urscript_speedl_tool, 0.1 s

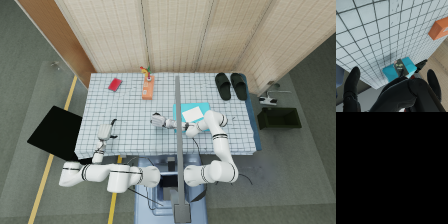R -64 1168 426, -1 97 26, -100 -2 1, 68, tips -27 82 131, -39 136 144, -34 81 86, -46 80 70, -60 81 55. L -360 1124 343, 68 65 35, -1 -47 88, 102, tips 38 66 139, 46 159 140, 45 79 82, 56 80 66, 68 77 50. Camera 1276, 0 92 38, 100 0 0

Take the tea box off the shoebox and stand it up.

speedl(in_tool([0.048, 0.026, 0.087, 0.01, 0.03, -0.03]), a=5) # right
rq_move(200) # right
set_thumb([0.000, 0.000, 0.000]) # right
set_index([0.000, 0.000, 0.000]) # right
set_middle([0.000, 0.000, 0.000]) # right
set_ring([0.000, 0.000, 0.000]) # right
set_little([0.000, 0.000, 0.000]) # right
speedl(in_tool([0.000, 0.000, 0.000, 0.00, 0.00, 0.00]), a=5) # left
rq_move(0) # left
set_thumb([0.000, 0.000, 0.000]) # left
set_index([0.000, 0.000, 0.000]) # left
set_middle([0.000, 0.000, 0.000]) # left
set_ring([0.000, 0.000, 0.000]) # left
set_little([0.000, 0.000, 0.000]) # left
